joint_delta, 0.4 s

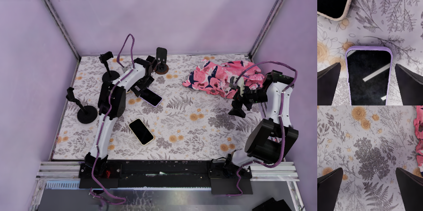R joints -25 84 75 -82 -45 -92, 259 -318 185, 28 65 -70, 92 -38 1, 86. L joints -26 140 122 -68 -23 -78, 455 126 34, 26 34 -90, 79 -61 0, 86. Camera -185 -8 955, 50 3 -87, 1 -100 -3

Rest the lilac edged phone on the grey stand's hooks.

R500500500500500500501 L498503474531500500499
